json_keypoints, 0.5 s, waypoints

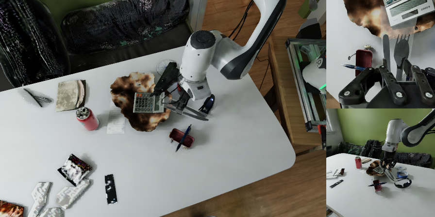R 629 224 112, 11 12 -99, -33 -93 -15, 38. Camera 674 623 881, 3 -46 -89, -100 -7 0
{"arm": {"points": [615.9, 209.2, 230.3, 638.5, 251.2, 116.4, 619.2, 197.2, 107.5]}}

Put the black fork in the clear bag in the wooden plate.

{"arm": {"points": [785.0, 125.7, 225.1, 823.2, 161.2, 114.5, 789.4, 130.1, 103.0]}}
